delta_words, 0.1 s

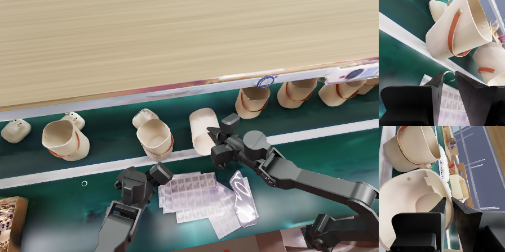R 68 641 323, -68 29 67, 3 -91 41, 6. L -118 720 204, 19 64 74, 70 -62 36, 17. Camera 822, 0 88 47, 100 0 0

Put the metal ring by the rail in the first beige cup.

R right 0 tipaway 0 close 6 L right 25 up 10 away 13 tipnear 1 ccw 4 tipright 10 close 5
